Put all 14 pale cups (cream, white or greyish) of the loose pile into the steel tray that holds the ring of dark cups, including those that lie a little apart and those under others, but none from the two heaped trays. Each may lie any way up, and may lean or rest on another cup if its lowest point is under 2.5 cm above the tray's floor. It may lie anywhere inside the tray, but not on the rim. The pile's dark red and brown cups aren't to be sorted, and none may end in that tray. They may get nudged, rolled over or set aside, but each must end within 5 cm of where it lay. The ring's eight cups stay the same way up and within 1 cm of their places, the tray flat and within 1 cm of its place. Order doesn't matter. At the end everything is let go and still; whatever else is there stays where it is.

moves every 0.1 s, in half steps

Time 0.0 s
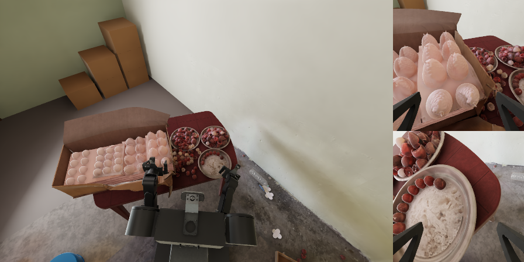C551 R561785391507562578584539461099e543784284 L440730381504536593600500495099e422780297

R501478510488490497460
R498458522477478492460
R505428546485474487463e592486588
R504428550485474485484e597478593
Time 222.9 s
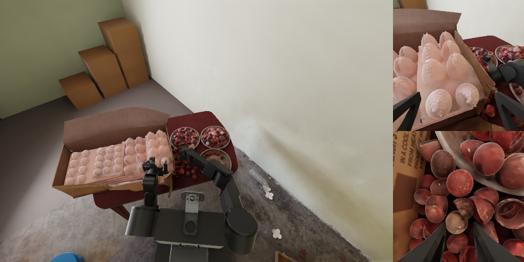C551 R474795424470591528590516541036e545733361 L440730381504536593600500495099e422780297

R504518498
R493510492
R491510493
R491510493
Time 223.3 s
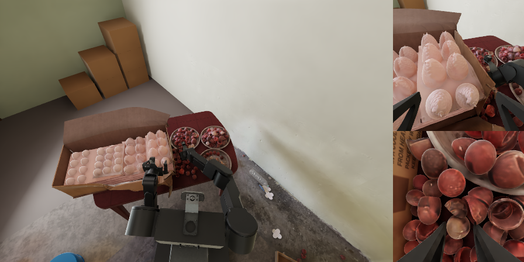C551 R475796424471591528590516540036e545733361 L440730381504536593600500495099e422780297

R491508493
R491508491
R489506493
R491504493
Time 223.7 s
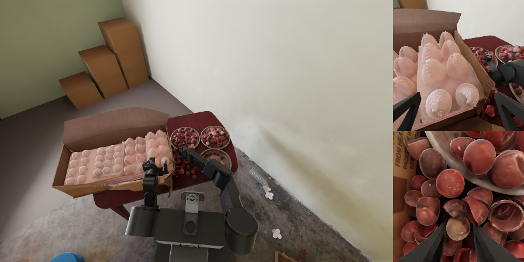C551 R475796424472592528590516540036e545733361 L440730381504536593600500495099e422780297

R493504492
R495504492
R496504494
R496502494
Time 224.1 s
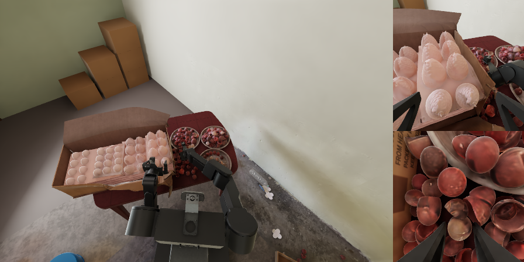C551 R475797424471592528590516540036e544733361 L440730381504536593600500495099e422780297

R496500496
R496500498
hold
hold
hold
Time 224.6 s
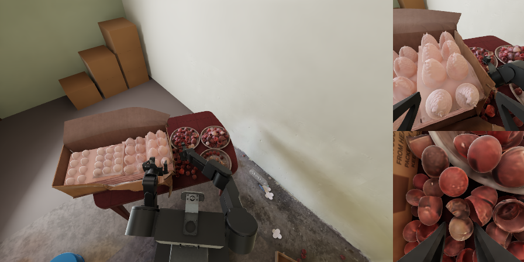C551 R474797424471592528590516540036e544733361 L440730381504536593600500495099e422780297

hold
R500500500500500500495
R500500500500500500495
R500500500500500500492
R500500500500500500492
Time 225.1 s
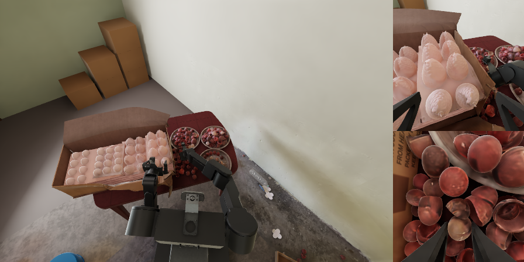C551 R474797424471592528590516540031e544733361 L440730381504536593600500495099e422780297

R500500500500500500492
R500500500500500500495
R500500500500500500506
R500486506
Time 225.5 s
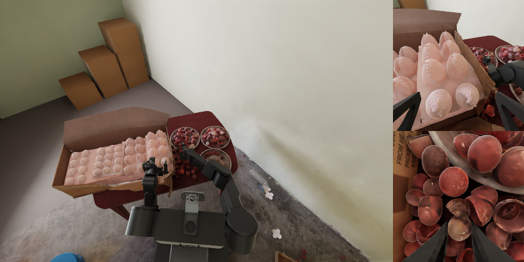C551 R474797424471592528590516540030e544733361 L440730381504536593600500495099e422780297

R501472512
R511440513
R519410515
R514418521508498501500
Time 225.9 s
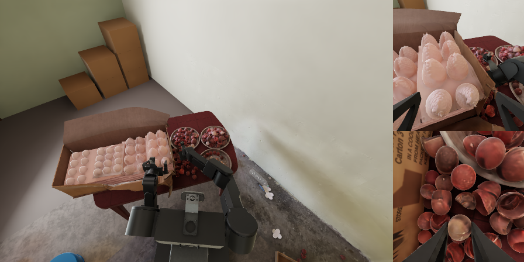C551 R473789422471592525590517541030e545731362 L440730381504536593600500495099e422780297

R522450529510502499500
R521482519
R521488515
R521490515
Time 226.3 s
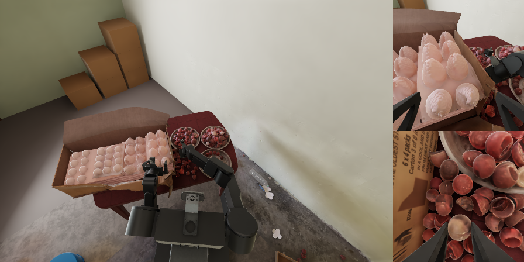C551 R474786423471592527590517540030e547730362 L440730381504536593600500495099e422780297

R521490515
R517490513
R511490509
R503490508
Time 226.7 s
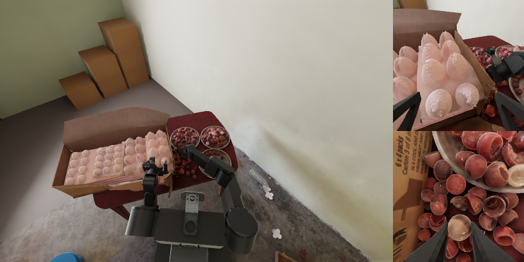C551 R476786424471592527590516540030e548729363 L440730381504536593600500495099e422780297

R500494506
R502498502
hold
hold
R530494494500496500500
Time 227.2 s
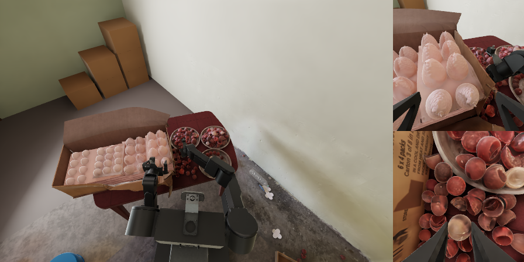C551 R476785424471592528590516541030e550729363 L440730381504536593600500495099e422780297

R559490488
R573490489502498498500
R569496485502496498500
R554498476500492500500
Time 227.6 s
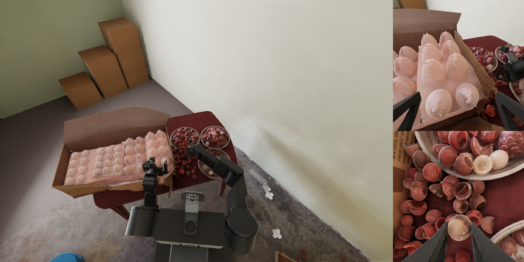C551 R491782423472592528589514543030e563728361 L440730381504536593600500495099e422780297

R554504474500492500500
R562510476500494498500
R566514471498494498500
R560518470496494500500e556522468
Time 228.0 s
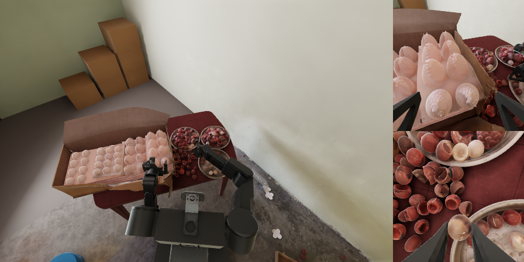C551 R504781421473592529588511547030e576727357 L440730381504536593600500495099e422780297

R560520470496496500500e554524464
R562520470496496500500
R562516474
R567512477498496500500
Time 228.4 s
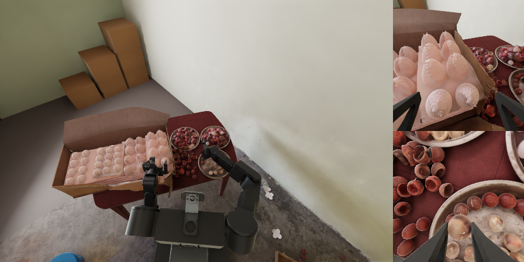C551 R517781418473592528586510550030e587728351 L440730381504536593600500495099e422780297

R564516471498494500500
R562520470
R550534472496498500500
R534540478
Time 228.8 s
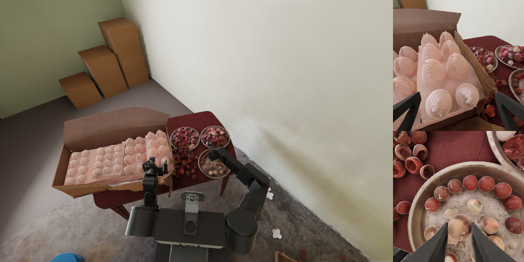C551 R530783416474592529585508552030e596727346 L440730381504536593600500495099e422780297

R526544476494498500500e514526475
R527542480e510524477
R523536486
R517534491
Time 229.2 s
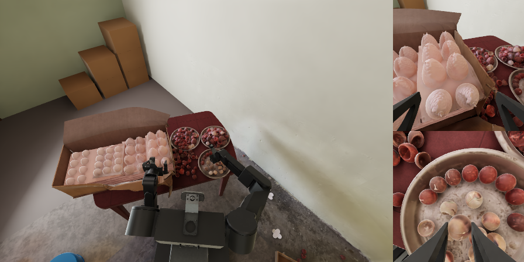C551 R532786413472592527583509554030e598729343 L440730381504536593600500495099e422780297

R512536493
R507542491
R505542490
R503540490
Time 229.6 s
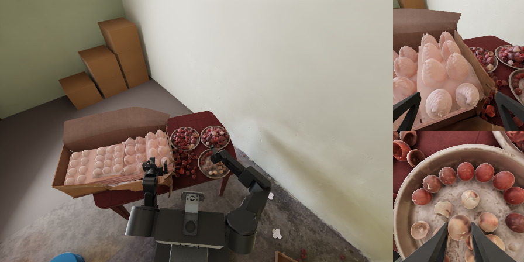C551 R534788414472592528584509553030e598730343 L440730381504536593600500495099e422780297

R499540490
R499538488
R499532488
R495528488
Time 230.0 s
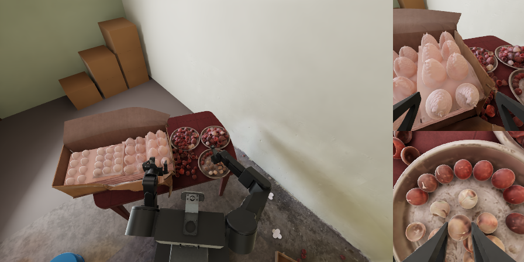C551 R534790414473592528584509553030e598731342 L440730381504536593600500495099e422780297

R495526488
R495526488
R495524488
R493520490
